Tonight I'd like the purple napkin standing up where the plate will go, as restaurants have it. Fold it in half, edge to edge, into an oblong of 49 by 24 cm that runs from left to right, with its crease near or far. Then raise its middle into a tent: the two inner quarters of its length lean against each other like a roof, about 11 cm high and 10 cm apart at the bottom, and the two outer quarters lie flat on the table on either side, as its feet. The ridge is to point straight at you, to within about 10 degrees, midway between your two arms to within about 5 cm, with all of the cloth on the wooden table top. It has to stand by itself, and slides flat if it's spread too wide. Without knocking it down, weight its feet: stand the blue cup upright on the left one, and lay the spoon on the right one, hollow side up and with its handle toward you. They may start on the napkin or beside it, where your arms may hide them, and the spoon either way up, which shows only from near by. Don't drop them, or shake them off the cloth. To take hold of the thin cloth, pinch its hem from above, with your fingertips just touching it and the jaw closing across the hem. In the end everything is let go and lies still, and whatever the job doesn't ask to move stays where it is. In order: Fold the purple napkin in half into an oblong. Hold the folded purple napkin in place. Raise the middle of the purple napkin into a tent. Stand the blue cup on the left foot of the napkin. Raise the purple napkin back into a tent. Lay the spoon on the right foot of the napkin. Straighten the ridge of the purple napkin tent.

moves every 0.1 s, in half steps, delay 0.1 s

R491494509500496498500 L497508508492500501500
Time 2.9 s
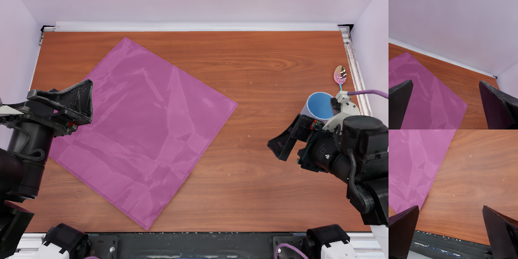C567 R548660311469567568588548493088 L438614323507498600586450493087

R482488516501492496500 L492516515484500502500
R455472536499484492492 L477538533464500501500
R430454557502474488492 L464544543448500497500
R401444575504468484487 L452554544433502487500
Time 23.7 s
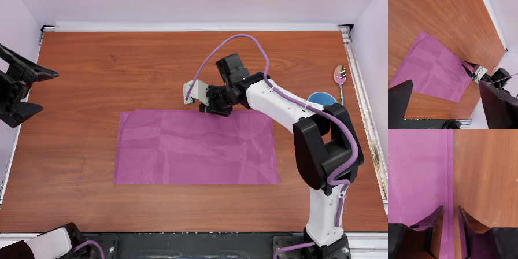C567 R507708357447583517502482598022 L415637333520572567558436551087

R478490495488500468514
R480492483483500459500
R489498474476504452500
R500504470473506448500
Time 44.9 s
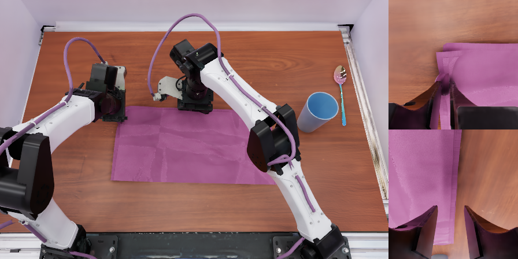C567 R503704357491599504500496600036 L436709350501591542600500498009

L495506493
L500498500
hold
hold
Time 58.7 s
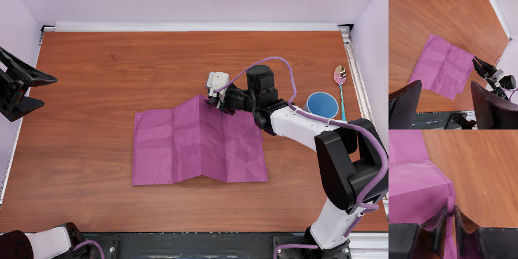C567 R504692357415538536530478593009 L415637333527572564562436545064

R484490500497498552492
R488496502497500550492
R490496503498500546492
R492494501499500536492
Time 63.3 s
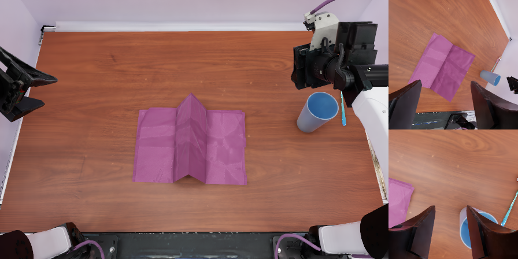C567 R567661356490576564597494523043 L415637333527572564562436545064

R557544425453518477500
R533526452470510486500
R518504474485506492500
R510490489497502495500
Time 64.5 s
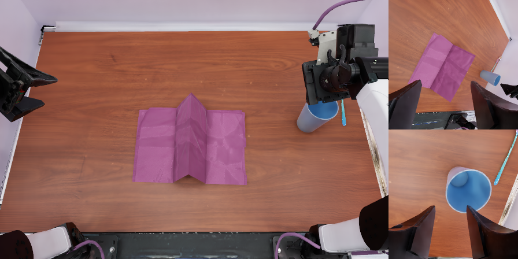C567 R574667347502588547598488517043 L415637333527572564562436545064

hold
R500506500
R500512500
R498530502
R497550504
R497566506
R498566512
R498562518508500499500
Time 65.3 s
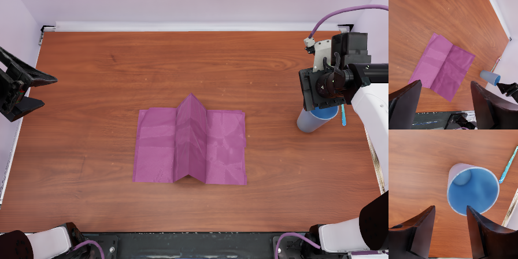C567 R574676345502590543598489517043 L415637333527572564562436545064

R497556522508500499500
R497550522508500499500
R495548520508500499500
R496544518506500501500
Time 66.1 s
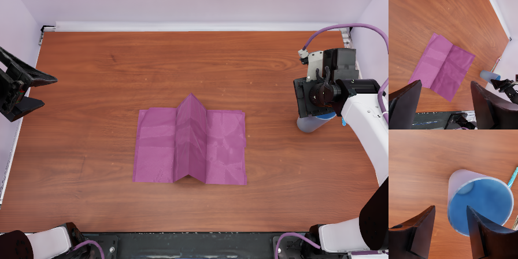C567 R575684347503588547598488516043 L415637333527572564562436545064

R495524505500498500460
R494524503498498500471
R493520505
R493520505
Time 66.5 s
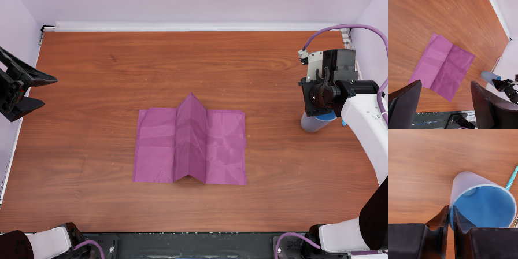C567 R575685347504588548598487516004 L415637333527572564562436545064

R495520503
R496520499
R494520497
R495520495
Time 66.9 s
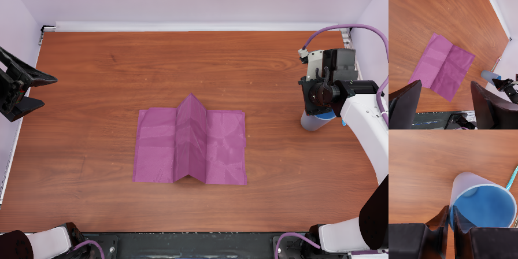C567 R575685348504587549598487516004 L415637333527572564562436545064

R495520495
R495520495
R495520495
R495520493
R495520493
R495510493
R495502493
R491478495496498501497
R484452496498496502497
R460420501502486502497
R435390505510478503497
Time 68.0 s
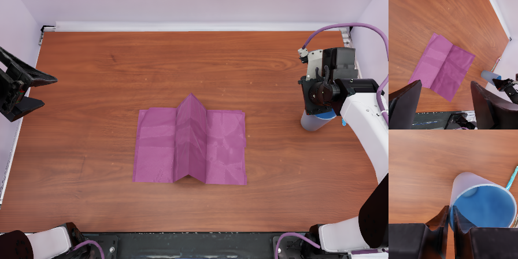C567 R574683348504588548598487517004 L415637333527572564562436545064

R394378508518464504497
R371378500520456503497
R350384488520448505497
R343382480522444505497
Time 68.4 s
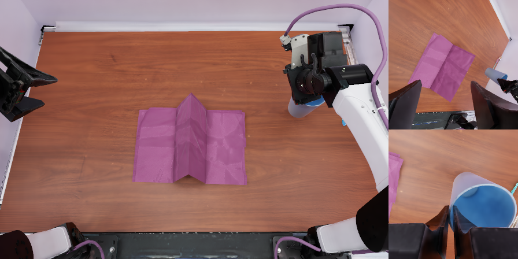C567 R556670351493585553593486535004 L415637333527572564562436545064

R342386472522442505497
R343392464522442505497
R343404454517442506497
R344416446515442506497
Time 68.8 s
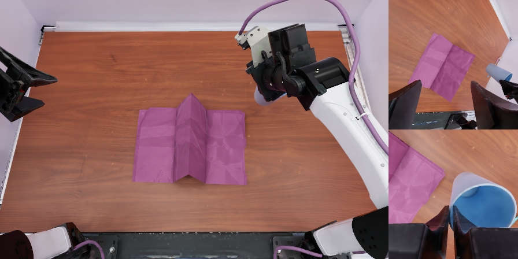C567 R530658348474579556579484560004 L415637333527572564562436545064

R345430438512442504497
R344444434508440501497
R344460428504440499497
R347468424504440499497
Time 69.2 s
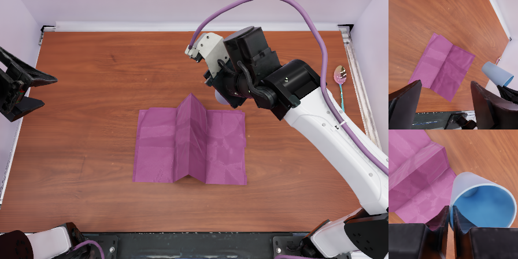C567 R504652339457576548557482580004 L415637333527572564562436545064

R353486421501440496497
R358502420499440494497
R366530431495444489497
R375554438492448485497
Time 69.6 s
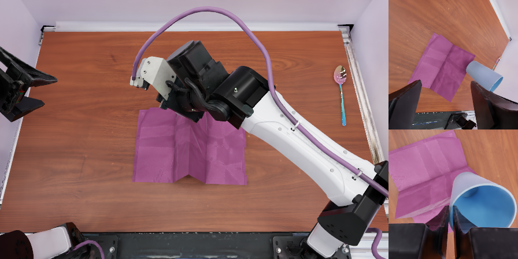C567 R480655328448579533530481593004 L415637333527572564562436545064

R398580450489454480497
R417594458487460480497
R448590469488470482497
R467578477491478489497
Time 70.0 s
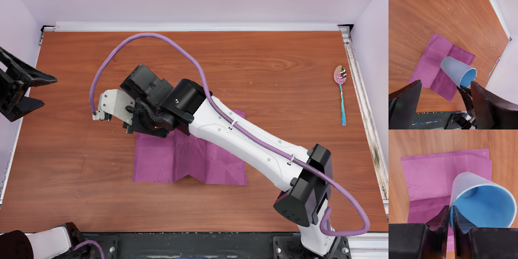C567 R465675322454587516509487599004 L415637333527572564562436545064

R482550483497486495497
R487532488499490504497
R487518490501492506497
R485506494503494508497
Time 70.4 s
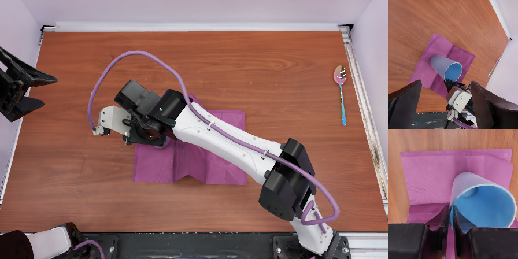C567 R465685321458590512505489599004 L415637333527572564562436545064

R485498492501494508497
R487498492501494506497
R489498490499494506497
R491496489499494504497
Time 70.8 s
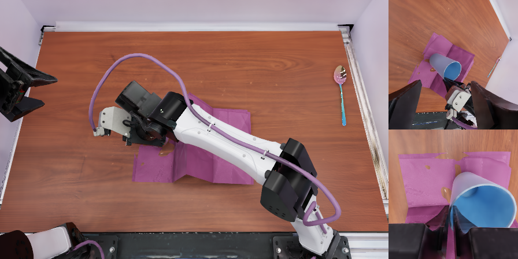C567 R464685322456589513505488599004 L415637333527572564562436545064

R492496487497496504497
R494496487
R494498487
R494496487
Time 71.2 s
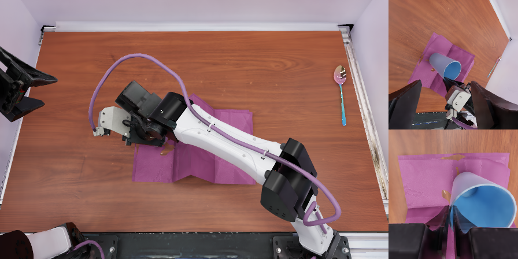C567 R464685322456589513505487599004 L415637333527572564562436545064

R494496487
R496498487
R496498487
R496502487
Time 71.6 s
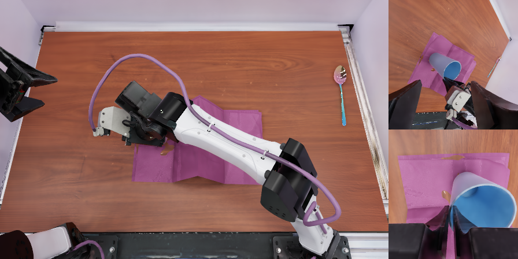C567 R464685322455588513504487599004 L415637333527572564562436545064

R496506487
R495510489
R500500500500500500497
hold
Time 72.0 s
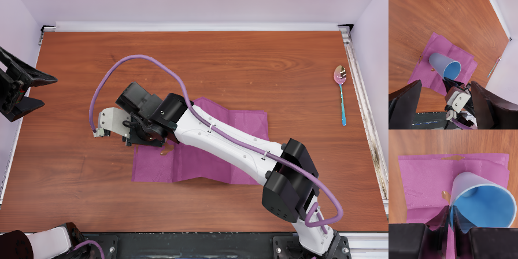C567 R464685322455588514504486599004 L415637333527572564562436545064

hold
hold
R500500500500500500533
R500500500500500500533
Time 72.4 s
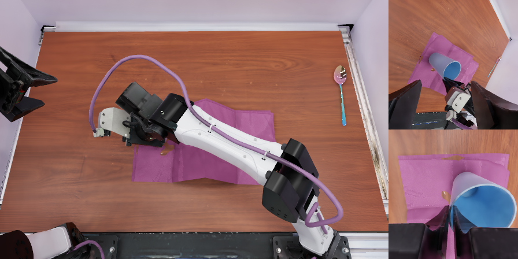C567 R463685322455588514504487599008 L415637333527572564562436545064

R500500500500500500528
hold
R501498504
R501498504
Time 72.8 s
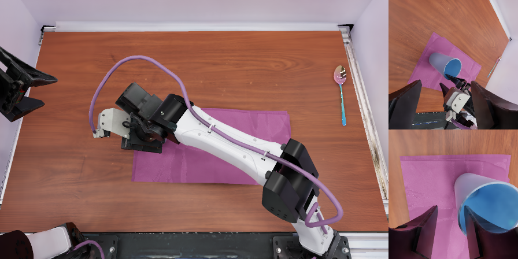C567 R463685321454588513503487599036 L415637333527572564562436545064

R501498504
R501498504
R501498504
R501498504
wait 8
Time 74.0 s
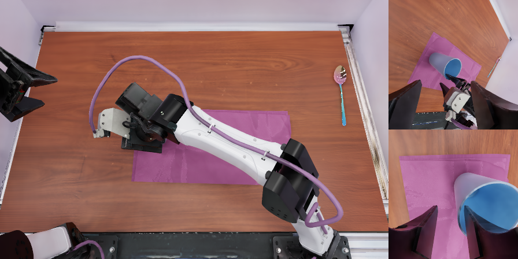C567 R463685322455588513504487599036 L415637333527572564562436545064

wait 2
R500490500
R500480500
R500456500
R502436498
R510420501
R522414501499500494500
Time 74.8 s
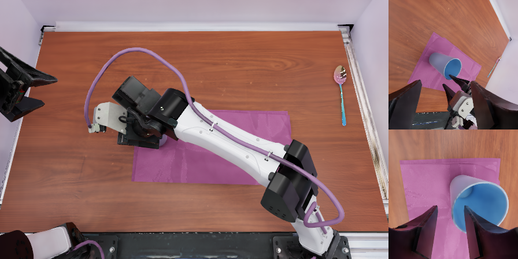C567 R461676323451586516504484599036 L415637333527572564562436545064

R548428519499502490500
R574446536500502484500
R610484566499506478500
R631510589500506474500
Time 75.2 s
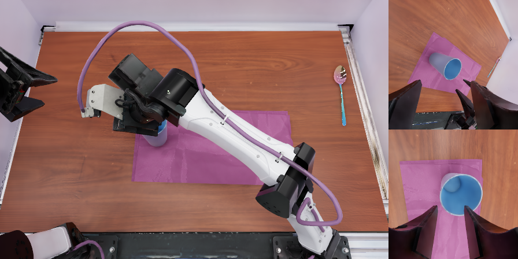C567 R465663329451585519505481598036 L415637333527572564562436545064

R645546591496504467500
R648562585495502465500
R644586568489498462500
R639596558485496462500
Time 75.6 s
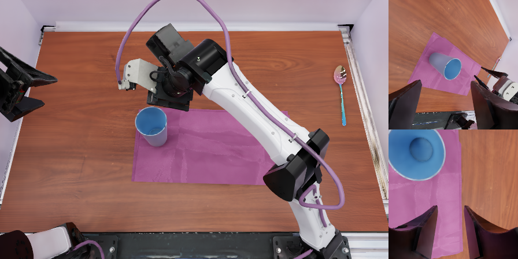C567 R487669346464591522509480598036 L415637333527572564562436545064

R633610549479494463500
R628624542475494464500
R619636528470494466500
R613640516468494469500
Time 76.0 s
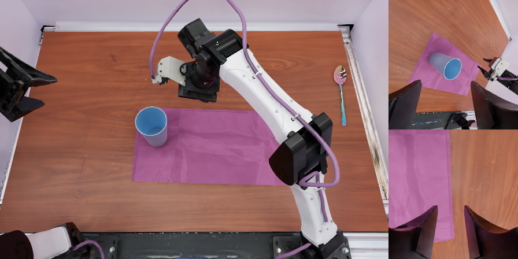C567 R506685356479597514507487599036 L415637333527572564562436545064

R587622502473494476500
R565604495478494483500
R535570493487494490500
R517544496493496495500
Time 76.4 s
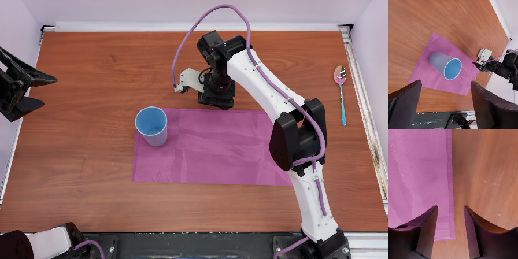C567 R519702358489599502506499600036 L415637333527572564562436545064

R507522495496496497500
R505514493
R506512489494498497500
R508512485494498497500
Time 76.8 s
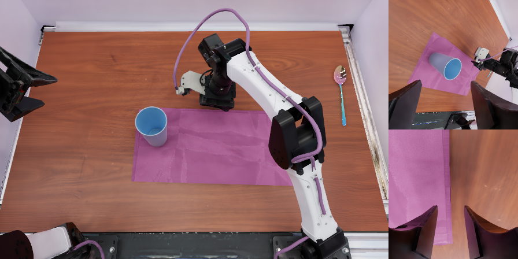C567 R518703359489599503504497600036 L415637333527572564562436545064

R508512485492500497500
R508512485492500497500
R506506487494500497500
R506506487494500497500
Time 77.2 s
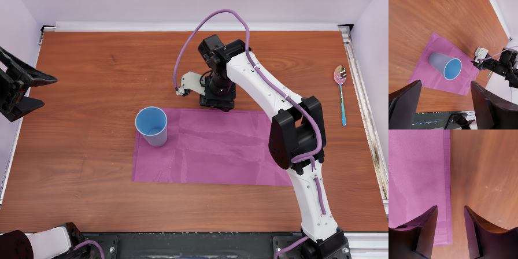C567 R518704359489599503504498600036 L415637333527572564562436545064

R506506487494500497500
R505502491
R503500492
R503500494
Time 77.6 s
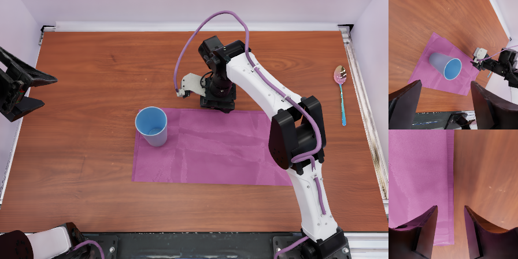C567 R519705357490599501504500600036 L415637333527572564562436545064

hold
hold
hold
hold
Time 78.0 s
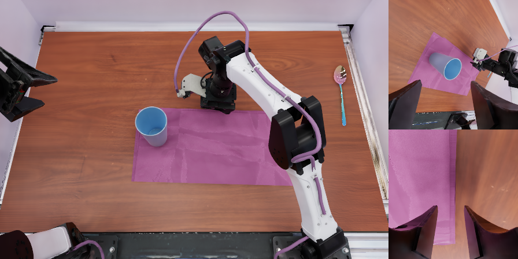C567 R519705357490600500504500600036 L415637333527572564562436545064

hold
R498506500
R498512500
R498512500
R497512504
R495514509
R494512511
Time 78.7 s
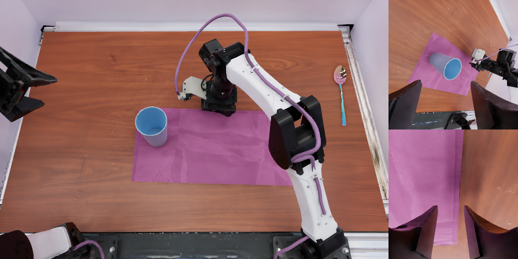C567 R520707355492600498504503600036 L415637333527572564562436545064

R492512513506500503500
R492512515506500503500
R492514515506500503500
R492518513506500503500
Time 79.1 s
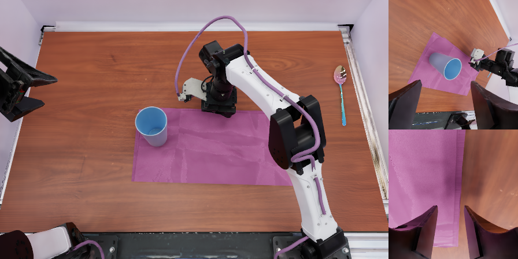C567 R520708355491600498504503600036 L415637333527572564562436545064

R492520513506500503500
R492520513506500503500
R492516515506500503500
R492516515506500503500
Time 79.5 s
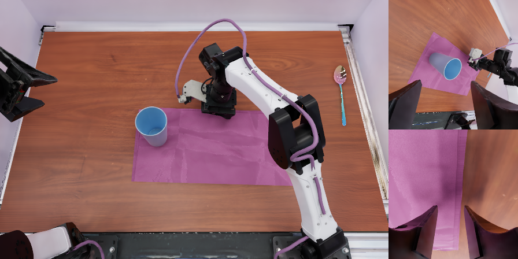C567 R520710355492600497504503600036 L415637333527572564562436545064

R492518515506500503500
R492520513506500503500
R492520513506500503500
R494520513506500503500
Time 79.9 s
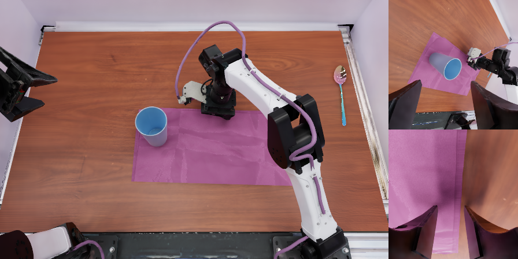C567 R520712355492600498504503600036 L415637333527572564562436545064

R500500500500500500500
R500500500
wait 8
R497496504
R495492507504500503500
R492488511
R490484515505498505500
R490486513505498505500
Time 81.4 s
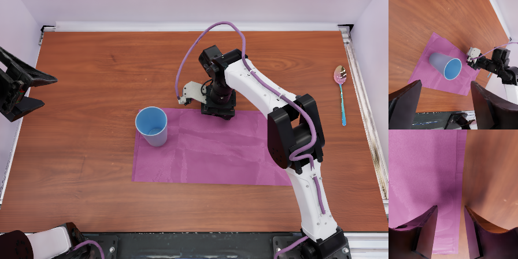C567 R520712355491600498504503600036 L415637333527572564562436545064

R490490511505500505500
R491494509
R493496509
R493496509
R493496509
R493496509504500503464
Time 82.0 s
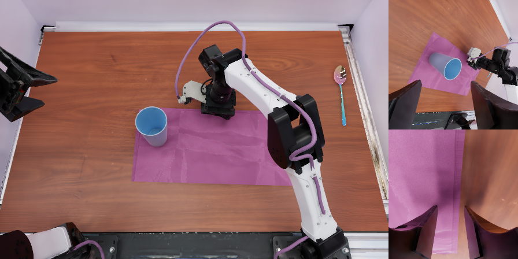C567 R520712356491600498504502600036 L415637333527572564562436545064

R491496509504500503464
R493496509504500503477
R493496507504500503493
R493496507504500503493
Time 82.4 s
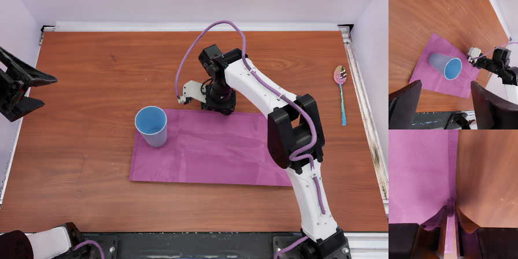C567 R520712356491600499504502600009 L415637333527572564562436545064

R493496507504500503493
R493496507
R493496507
R495496507
R495496505
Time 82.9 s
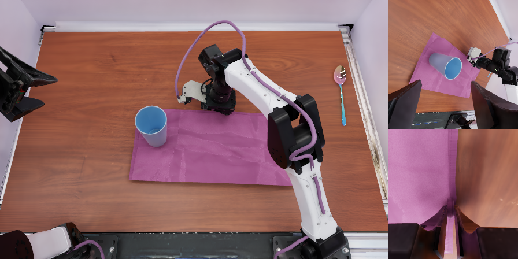C567 R520712356491600499504501600009 L415637333527572564562436545064

R495498505
R495498503
R498498502
hold
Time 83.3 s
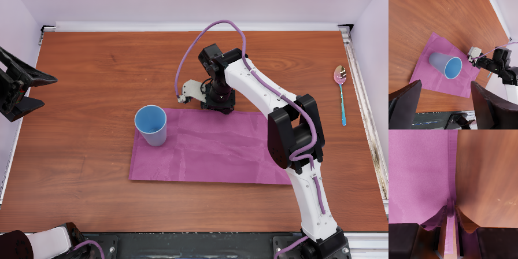C567 R519712357490600500504500600009 L415637333527572564562436545064

hold
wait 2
R500498498504500501493
R500498498510500499493
R500498498524500499493
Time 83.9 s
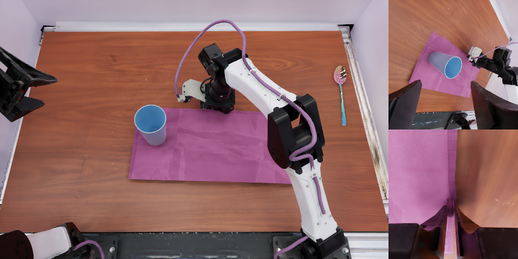C567 R519712357490599501504499600009 L415637333527572564562436545064

R500494498538500499493
R500490500549500499493
R499490504555502497493
R500484512550504501493
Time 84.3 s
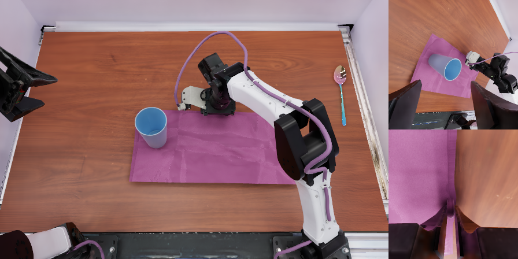C567 R519712355490597520501480598009 L415637333527572564562436545064

R500478516542504502493
R500474516529504506493
R500470516521504511493
R500472514514504518493
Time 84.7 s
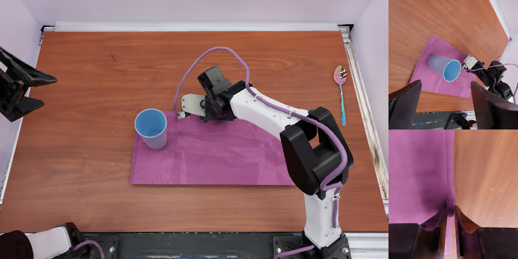C567 R519711356489593534501466594009 L415637333527572564562436545064

R500472512511504524493
R501476510508502531493
R501478508505502535493
R499478508503502539493
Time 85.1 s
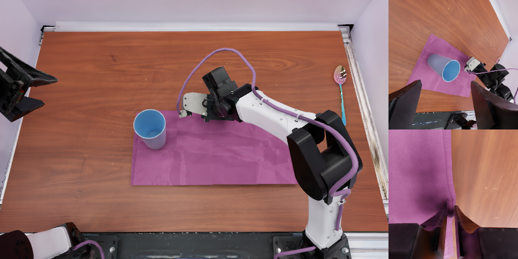C567 R518709356479590537505463593009 L415637333527572564562436545064

R495478505503500539493
R490476503500500542493
R486474500500500544493
R482470500499498548493
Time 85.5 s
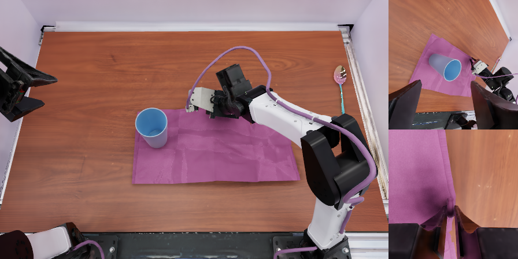C567 R518706358465585539511462592009 L415637333527572564562436545064

R476468497497498550493
R473468494497496554493
R469468492494496556493
R465470487494496556493
